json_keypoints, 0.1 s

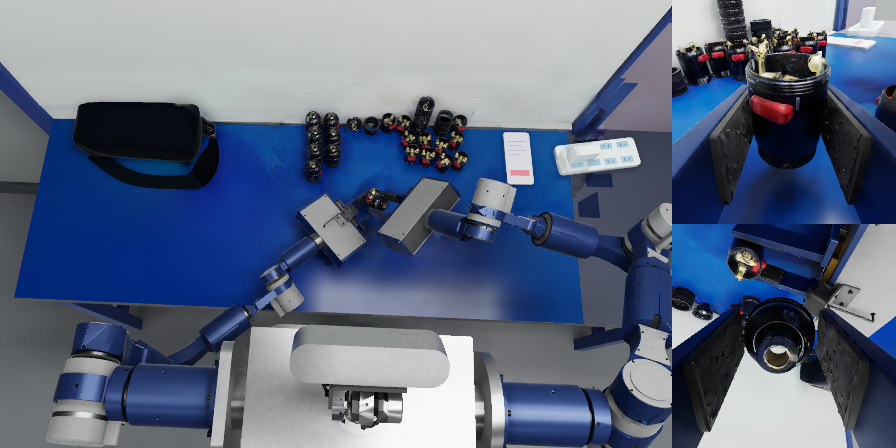R 404 -52 182, 41 47 -78, -79 61 -5, 40. L 462 -42 54, 67 -71 -21, -73 -68 -5, 35. Camera 1 37 1297, 30 0 -95, 5 -100 1
{"right": {"points": [354.0, -108.5, 274.7, 427.4, -69.7, 183.2, 380.1, -33.6, 179.9]}, "left": {"points": [381.4, 43.4, 78.5, 441.7, -60.7, 52.4, 481.9, -23.6, 54.9]}}

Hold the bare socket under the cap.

{"right": {"points": [355.0, -106.7, 269.6, 413.0, -55.8, 177.2, 397.1, -43.7, 176.0]}, "left": {"points": [376.4, 51.1, 87.8, 450.8, -39.6, 60.8, 465.4, -26.2, 63.3]}}
